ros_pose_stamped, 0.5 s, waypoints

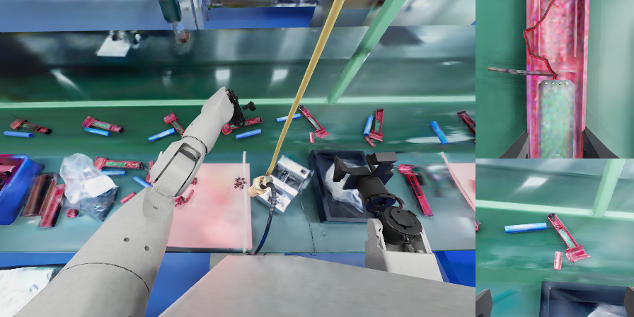R 399 -292 292, 95 -4 -30, 0 -99 11, 89. L 759 47 23, 9 -32 -94, -96 -29 1, 33. Base. Head 0 62. Camera 160 59 748, 46 1 -89, 1 -100 0
right_pose: {position: {x: 0.3990, y: -0.2920, z: 0.2916}, orientation: {x: 0.804, y: 0.032, z: 0.591, w: 0.047}}
right_gripper: {position: 0.0894}
left_pose: {position: {x: 0.7592, y: 0.0472, z: 0.0234}, orientation: {x: 0.793, y: -0.585, z: 0.134, w: 0.104}}
left_gripper: {position: 0.0332}
base: {forward: 0.0000, left: 0.0000, turn_left: 0.000}
head: {pan: 0.000, tilt: 1.083}

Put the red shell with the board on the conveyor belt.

right_pose: {position: {x: 0.3992, y: -0.2920, z: 0.2919}, orientation: {x: 0.806, y: 0.031, z: 0.589, w: 0.047}}
left_pose: {position: {x: 0.7600, y: 0.0492, z: 0.0215}, orientation: {x: 0.793, y: -0.585, z: 0.135, w: 0.105}}
left_gripper: {position: 0.0273}
head: {pan: 0.000, tilt: 1.085}
